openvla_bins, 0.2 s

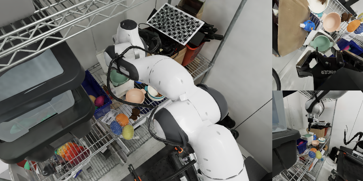R -79 -129 1102, -14 41 90, -32 84 -43, 60. Camera 1098, 1 -53 -85

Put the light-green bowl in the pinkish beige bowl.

126 124 130 127 131 134 173
